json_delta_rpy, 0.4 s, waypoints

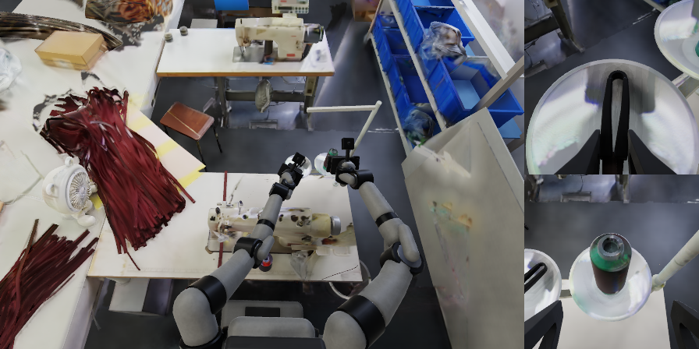R 641 -285 334, 75 -1 -66, -1 -100 1, 75. L 680 -135 202, 72 -45 -53, -56 -82 -6, 18. Camera 29 39 1270, 50 -1 -87, 1 -100 2

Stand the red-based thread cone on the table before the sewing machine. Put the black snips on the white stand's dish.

{"right": {"position": {"x": -1.0, "y": -0.2, "z": -1.0}, "rotation": {"roll": 0.0, "pitch": 0.4, "yaw": 0.5}, "grip": 0.84}, "left": {"position": {"x": 0.9, "y": -0.2, "z": 1.0}, "rotation": {"roll": -0.7, "pitch": -0.2, "yaw": 0.2}, "grip": 0.06}}
